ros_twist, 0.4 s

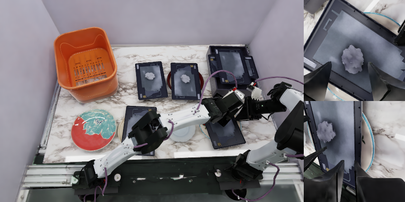R 234 -351 66, 29 53 -80, 12 -85 -52, 18. L 258 -258 65, 46 -51 -73, -75 -66 0, 65. Camera -102 76 851, 49 -2 -87, -4 -100 0

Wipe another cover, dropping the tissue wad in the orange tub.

right_twist: {linear: {x: -0.001, y: 0.000, z: -0.035}, angular: {x: 0.00, y: -0.01, z: 0.00}}
right_gripper: {position: 0.019}
left_twist: {linear: {x: 0.002, y: -0.005, z: -0.037}, angular: {x: 0.00, y: 0.00, z: 0.00}}
left_gripper: {position: 0.065}
